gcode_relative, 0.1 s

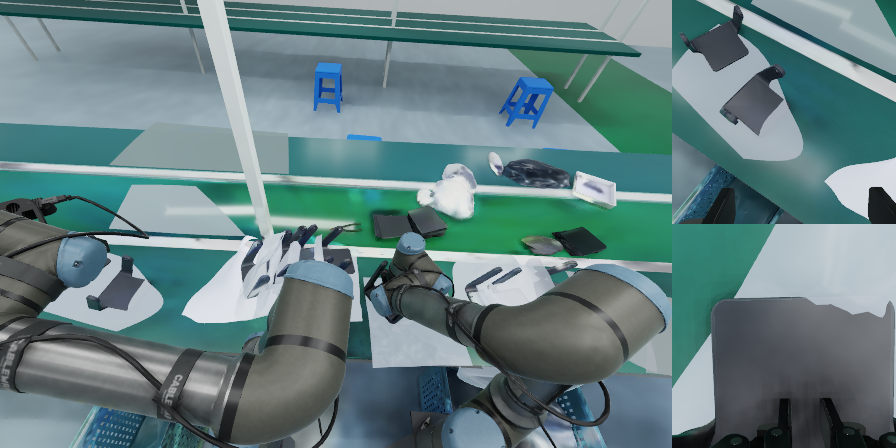R 440 -152 33, 0 0 -100, -78 -62 0, 22. L 264 641 431, 40 27 -88, 54 -84 -1, 87. Camera -75 58 982, 67 1 -74, 4 -100 3

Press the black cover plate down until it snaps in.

T1 G91 G1 X-0.3 Y-0.1 Z-1.8 A0.0 B0.0 C0.2 S0.0
